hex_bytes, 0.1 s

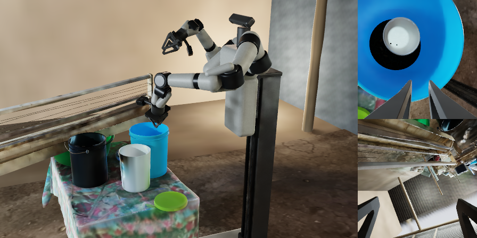R -71 391 2061, -74 60 -30, 1 -43 -90, 89. L -95 661 1743, -6 87 48, 61 -35 71, 20. Camera 912, 0 34 94, 100 0 0

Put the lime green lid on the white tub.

8008008008008008000297787E57AD7B7887779988
